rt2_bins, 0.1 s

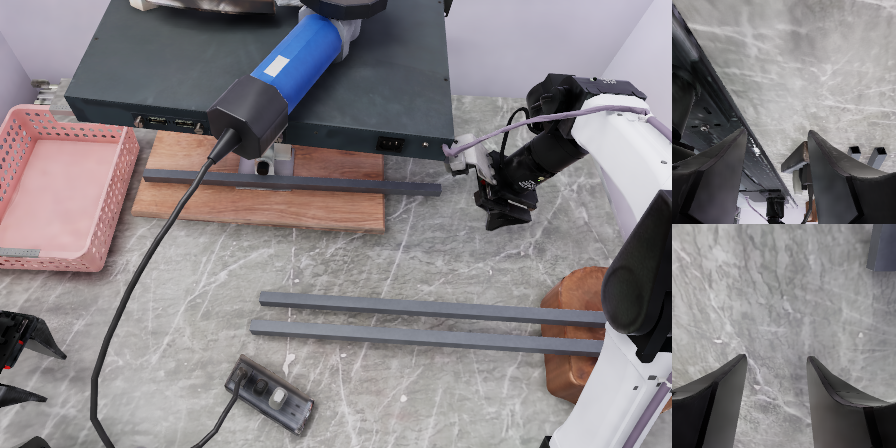R 402 -280 86, 2 42 -91, 100 -2 1, 43. L 131 328 102, -3 -9 -100, 99 -16 -1, 47. Camera 2 -3 700, 51 -4 -86, 1 -100 6

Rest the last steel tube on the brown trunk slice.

0 137 134 126 130 127 129 127 128 128 128 128 128 128 118
